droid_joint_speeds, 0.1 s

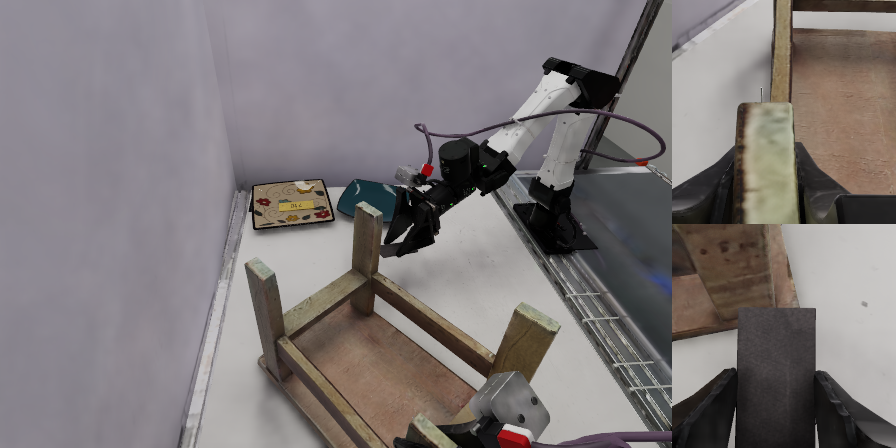R joints 21 94 46 29 -6 -2, 431 -123 123, 84 43 -32, 46 -89 0, 37. L joints 17 106 77 13 67 13, 496 295 226, 62 -78 -10, -78 -63 3, 19. Camera 583 472 644, -5 -79 -61, -100 6 0

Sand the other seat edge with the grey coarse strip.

[-0.68, -0.18, 0.05, -0.41, -0.29, -0.20, 1.00, 0.00, 0.00, 0.00, 0.00, 0.00, 0.00, 1.00]
